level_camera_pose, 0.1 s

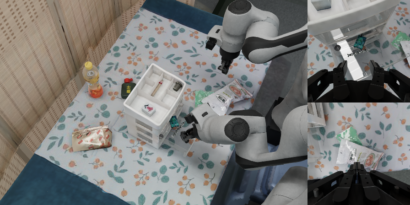R 279 1108 788, 4 100 -2, 54 0 84, 1. L 130 1151 546, -31 86 41, 81 1 59, 47. Camera 1327, 0 87 50, 100 0 0
R570777447504600498554500584001 L533788386469586541581501559047

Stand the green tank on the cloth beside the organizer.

R576778450500600500551500586000 L530790393463582544578501563057
